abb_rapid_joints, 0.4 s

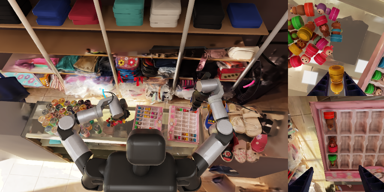R joints -83 -68 56 -59 -95 93 21, 480 -343 121, 7 7 -100, -99 15 -6, 69. L joints -84 63 -65 -110 83 83 5, 401 141 69, 22 -4 -97, 28 -95 10, 21. Camera -134 -30 1221, 54 2 -84, 1 -100 -1
T_ROB_R: MoveAbsJ [-83.4,-68.3,55.5,-59.1,-95.4,92.8,21.0], vmax, fine, tool0;
T_ROB_R: g_MoveTo 69.3;
T_ROB_L: MoveAbsJ [-84.1,63.3,-64.8,-109.6,83.3,83.0,4.9], vmax, fine, tool0;
T_ROB_L: g_MoveTo 21.5;

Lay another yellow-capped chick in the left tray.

T_ROB_R: g_MoveTo 69.7;
T_ROB_L: MoveAbsJ [-90.1,49.5,-67.5,-93.1,85.4,87.0,-14.0], vmax, fine, tool0;
T_ROB_L: g_MoveTo 10.5;
